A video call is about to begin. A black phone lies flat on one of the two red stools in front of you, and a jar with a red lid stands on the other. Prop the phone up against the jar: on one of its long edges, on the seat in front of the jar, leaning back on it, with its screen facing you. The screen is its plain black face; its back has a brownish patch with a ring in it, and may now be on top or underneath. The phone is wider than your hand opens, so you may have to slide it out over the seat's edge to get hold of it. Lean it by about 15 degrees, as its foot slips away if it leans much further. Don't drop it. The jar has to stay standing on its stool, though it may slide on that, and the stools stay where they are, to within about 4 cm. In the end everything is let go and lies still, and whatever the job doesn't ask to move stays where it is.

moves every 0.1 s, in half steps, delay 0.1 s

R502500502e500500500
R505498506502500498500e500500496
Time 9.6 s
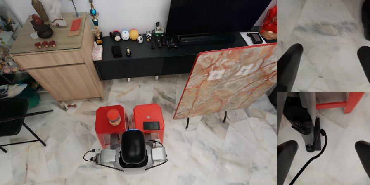C558 R536849319490594532599509505073e535761293 L409844296477595520597521509073e437755284

R513494515504502496500e503500492
R520490526508504495500e503502488
R523486532510504495500e505502486
R527480538511504493500e507502483
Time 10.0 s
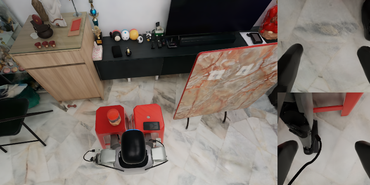C558 R538849322492593535600507505073e535762292 L409844296477595520597521509073e437755284

R528474545513504493500e510500479
R530466555517504493500e510500479
R527460556519504494500e508500479
R527452556519504492500e508500475
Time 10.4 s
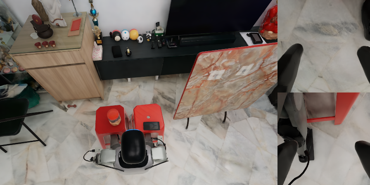C558 R542845328496591542600503504073e536762288 L409844296477595520597521509073e437755284

R523444558521504494500e508498473
R515436559520502496500e510498473
R509430557522500498500e508498473
R504426552522498498500e508496473
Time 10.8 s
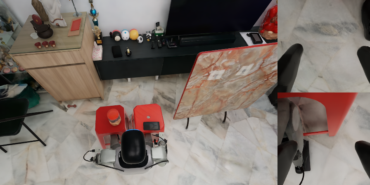C558 R546836337499586551600499502073e538762283 L409844296477595520597521509073e437755284

R496422548522498498500e508496473
R490420543520498500500e510494473
R485418539520496502500e508494475
R479418532520494504500e508494477
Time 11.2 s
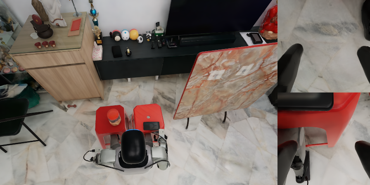C558 R544824343499580560600498505073e539761278 L409844296477595520597521509073e437755284

R478422526518494503500e506494476
R476426520516494503500e506494478
R477432516516494501500e505494482
R479438512514494501500e505494484
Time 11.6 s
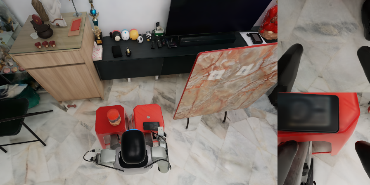C558 R540813346495575566600500508073e540760274 L409844296477595520597521509073e437755284

R483448511512494503500e505496488
R487458509508496503500e505496492
R493470507506498500500e502498494
R498480506e502498496
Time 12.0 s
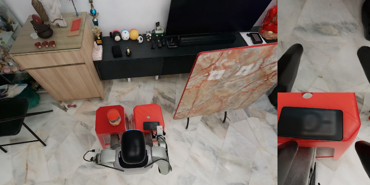C558 R536806347491572569599501512073e540759272 L409844296477595520597521509073e437755284

R502488504
R502490504
R504490504
R504490504
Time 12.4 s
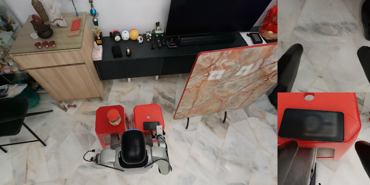C558 R536805347491571569599501512073e540759272 L409844296477595520597521509073e437755284

R504494502
R504496502
R504498502
R504498502
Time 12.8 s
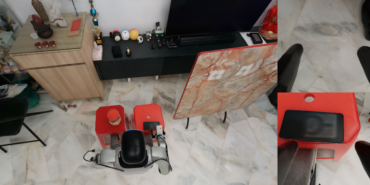C558 R536804347491571570599500512073e541759271 L409844296477595520597521509073e437755284

hold
hold
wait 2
R495504510
R492510521
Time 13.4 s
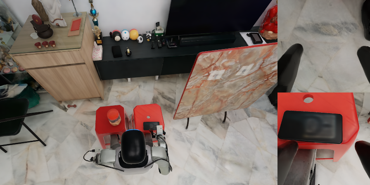C558 R536804348492570570599500512073e541759272 L409844296477595520597521509073e437755284

R490516525496502500500
R486520523494502500500
R486520521494504500500
R488522521494502500500
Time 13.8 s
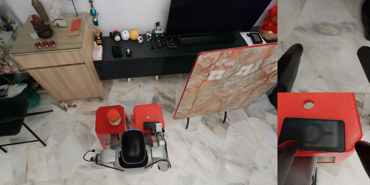C558 R535805353492570571599501510073e540761277 L409844296477595520597521509073e437755284

R488522523494502500500
R491518515
R489516515
R488516519496502498500
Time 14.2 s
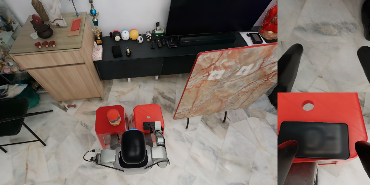C558 R534808357493572569600501509073e538762282 L409844296477595520597521509073e437755284

R486516525
R484518525496502500500
R486518525
R486518527496502500500
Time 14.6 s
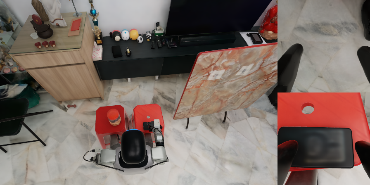C558 R532810362494573568600501507073e536762287 L409844296477595520597521509073e437755284

R488518527
R489514517
R491514517496502498500
R488512523
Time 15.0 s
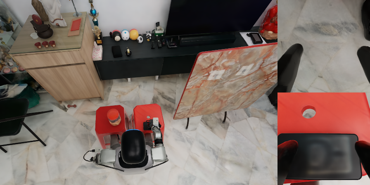C558 R531812366495574567600502506073e535762292 L409844296477595520597521509073e437755284

R486514529496502498500
R488516527
R486518527496502498500
R488516527
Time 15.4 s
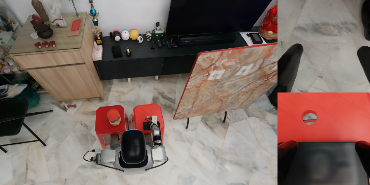C558 R529815371497575566600501503073e533760299 L409844296477595520597521509073e437755284

R486516527496502500500
R488512519
R489518511
R489526509
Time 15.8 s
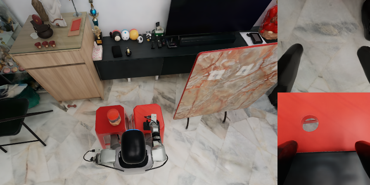C558 R528817375498576565600501501073e531758305 L409844296477595520597521509073e437755284

R489520509
R490522503
R490522499
R490514501
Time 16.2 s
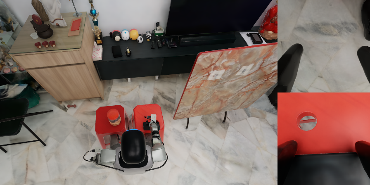C558 R528821376499576565600501500073e530756310 L409844296477595520597521509073e437755284

R492510495
R497504488490496497500
R498504478480496498500
R496504472474496498500
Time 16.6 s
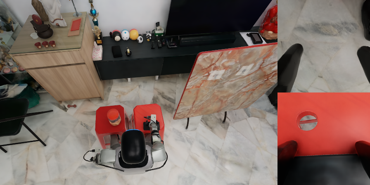C558 R528822376499576565600501500073e529754313 L409844296477595520597521509073e437755284

R495504469470498500500
R497504468470498498500
R499506466470498498500
R498506476480496498500
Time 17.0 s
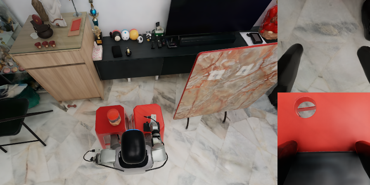C558 R528822371499585552600501500073e530756310 L409844296477595520597521509073e437755284

R497506484488496499500
R495492494498490496500
R494480500505484490500
R496468506509480487500
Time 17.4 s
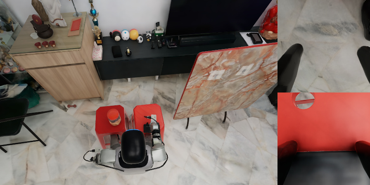C558 R529822368499588547600500502073e531756309 L409844296477595520597521509073e437755284

R495472512509484491500
R495470510515478487500
R494472503519472484500
R492468501524464478500
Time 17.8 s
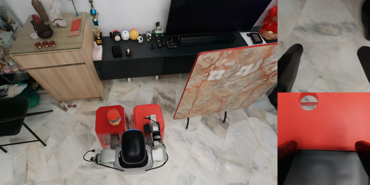C558 R529819368500586551599495509073e532758305 L409844296477595520597521509073e437755284

R488464503528462478500
R488466501528462478500
R486466501528462480500
R488468501528462480500
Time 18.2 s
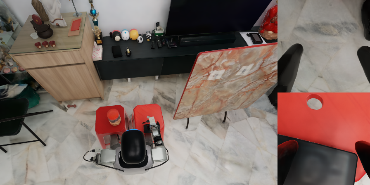C558 R529815366498578563593479529073e537760296 L409844296477595520597521509073e437755284

R488472497528462478500
R493478491524462476500
R495482486520462476500
R501488482518462473500
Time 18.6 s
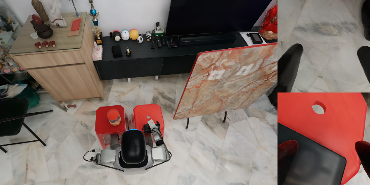C558 R530811364493569572581462544073e543760290 L409844296477595520597521509073e437755284

R502494480516464473500
R506496478516464473500
R508498477516464471500
R505500484510476481500
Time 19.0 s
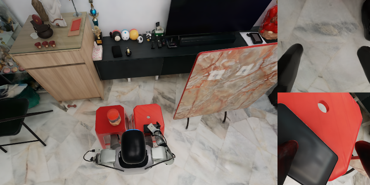C558 R532811360488563576564446555073e548758286 L409844296477595520597521509073e437755284

R505502484510476481500
R512502479510474477500
R511504483508480481500
R507504483510478481495
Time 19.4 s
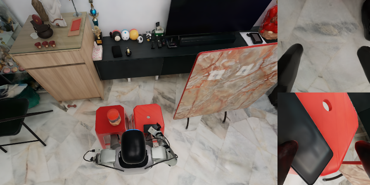C558 R533810357484561578550437560073e552756284 L409844296477595520597521509073e437755284

R512504479512476479495
R512504481508478481500
R510504481507480483500
R512504481508480481500
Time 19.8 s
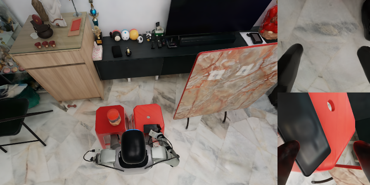C558 R535811353479558579533428561069e555754283 L409844296477595520597521509073e437755284

R514506479508478481500
R512506481508480481500
R512506481507480483500
R513506483507482483500
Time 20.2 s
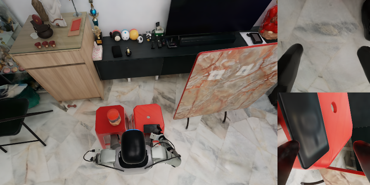C558 R536811351475556579518422561069e557752283 L409844296477595520597521509073e437755284

R513506483505484484500
R511510487503490488500
R509514491503494490500
R509516493501496492500
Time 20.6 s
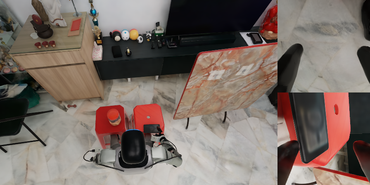C558 R537811348473555579507419559069e558751283 L409844296477595520597521509073e437755284

R506514495500496494500
R506512497
R506512497
R504512496500498496500
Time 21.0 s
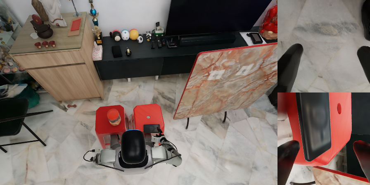C558 R538813348472555579504419558069e558751284 L409844296477595520597521509073e437755284

R504512496
R504510496
R504510496500498496500
R504510496
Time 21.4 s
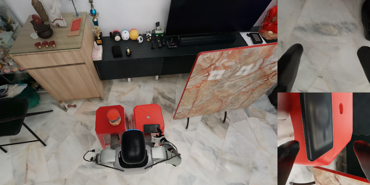C558 R538814347472555579503419558069e557752284 L409844296477595520597521509073e437755284

R504510496
R504510496500498496500
R504510496
R504510496
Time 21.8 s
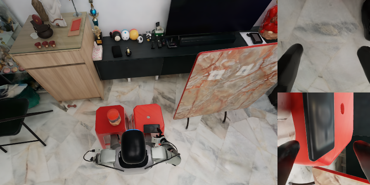C558 R538815347472555579502418558069e557752285 L409844296477595520597521509073e437755284

R504510496500498496500
R504510496
R504510496
R504508496
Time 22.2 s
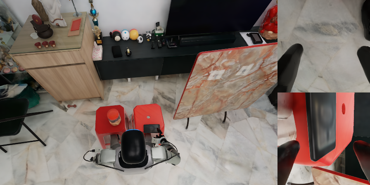C558 R539816347471555579500418557069e556753286 L409844296477595520597521509073e437755284

R504506498
R502504498
R502504498
R502502498
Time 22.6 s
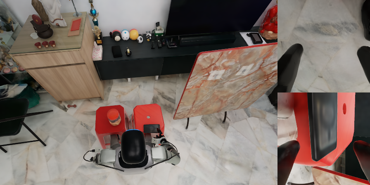C558 R539817347471555579500418557069e556753286 L409844296477595520597521509073e437755284

R504502498
hold
hold
hold
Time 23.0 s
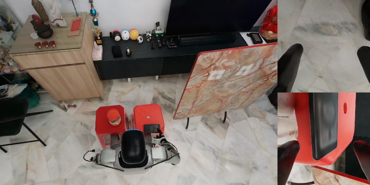C558 R539817347472555579500418557069e556753286 L409844296477595520597521509073e437755284

hold
R497506510
R492512519
R492512519
R495514518498498500500
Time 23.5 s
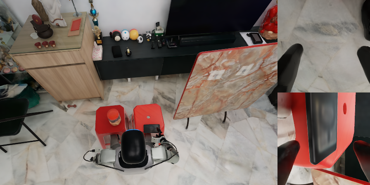C558 R538818349472555579500418557069e554754289 L409844296477595520597521509073e437755284

R494516522
R495516518
R497518516
R495516518
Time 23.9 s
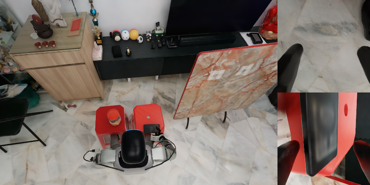C558 R537820353471555579499418557069e551755294 L409844296477595520597521509073e437755284

R497514518
R501510506
R504504498
R500492500500498498486
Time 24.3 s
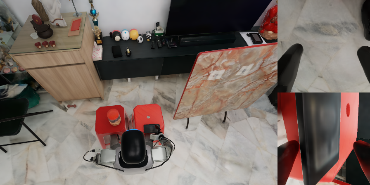C558 R536822356471555578499418557069e547756299 L409844296477595520597521509073e437755284

R498484504502498500486
R499476508502500500478
R501474510502502502484
R499472512502502502477
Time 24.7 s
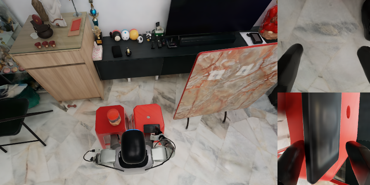C558 R536821354470556577497419558045e550755296 L409844296477595520597521509073e437755284

R499472514504502502484
R499472514504502502480
R501474512504502502487
R501480512504502502479
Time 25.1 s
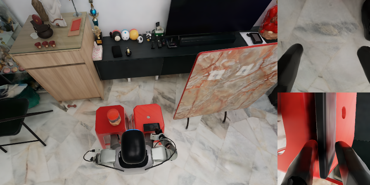C558 R536818354470556577497419558021e553754293 L409844296477595520597521509073e437755284

R501488510502502502484
R503494508500502500488
R503494506500502500488
R503496506500502500488
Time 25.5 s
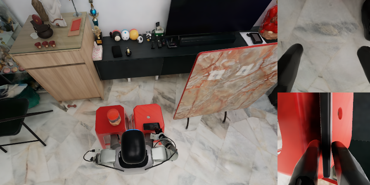C558 R535816355470555578497418557012e554754292 L409844296477595520597521509073e437755284

R503484506
R504472504
R502464504
R498462506502502502490
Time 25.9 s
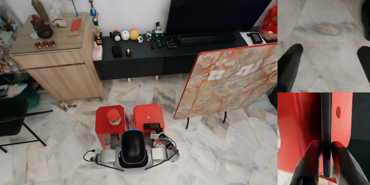C558 R536814355470557577497419558010e556753290 L409844296477595520597521509073e437755284

R497458510504502502490
R495454512506502502490
R495464512506500502490
R495476512506500502490
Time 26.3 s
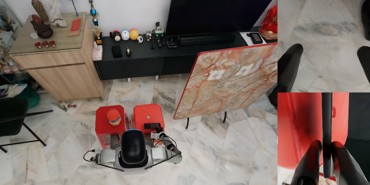C558 R536810355471558577497420559010e559750287 L409844296477595520597521509073e437755284

R497486512
R499490510
R499490508
R499490510
R499490508
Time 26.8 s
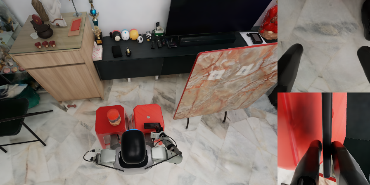C558 R536808355471557577497419559010e559750287 L409844296477595520597521509073e437755284

R500492506
R498494504
hold
hold
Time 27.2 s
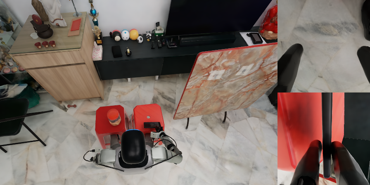C558 R536807356471556578498418558010e559750287 L409844296477595520597521509073e437755284

hold
hold
R490502501502502504490e494504501
R461506505505506512490e480518502
R421510507510512523490e459534507
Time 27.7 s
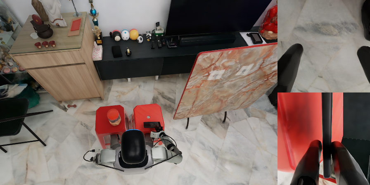C558 R535806357470554579500417556010e558751287 L409844296477595520597521509073e437755284

R379512506513516531490e437544511
R353504504515518533490e420546515
R338490499515516533490e410542517
R336474490516512529490e408532516
